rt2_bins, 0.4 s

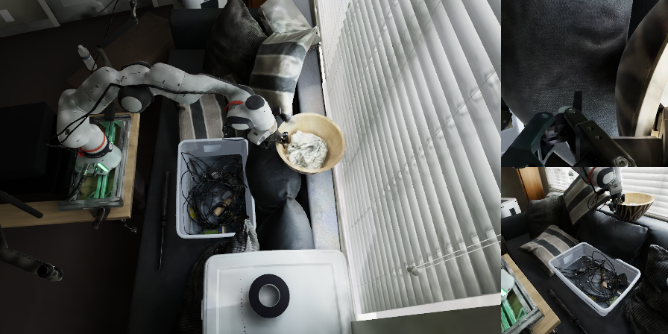R 822 -50 434, 32 -3 -95, 95 -5 32, 60. Camera 660 -790 1707, 2 45 -89, 100 -6 0

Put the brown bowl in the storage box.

0 128 128 129 127 128 129 210
